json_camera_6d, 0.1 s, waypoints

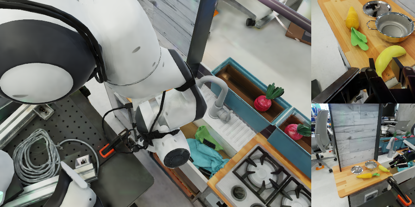R -16 -6 921, -20 -41 89, 97 -22 12, 34. Camera 881, 0 -47 -88
{"arm": {"position": [-0.016, -0.006, 0.921], "rotation": [-0.143, -0.886, -0.440, 0.969, -0.216, 0.120], "gripper": 0.034}}

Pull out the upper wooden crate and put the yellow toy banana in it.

{"arm": {"position": [-0.015, 0.001, 0.929], "rotation": [-0.156, -0.884, -0.441, 0.965, -0.232, 0.122], "gripper": 0.034}}
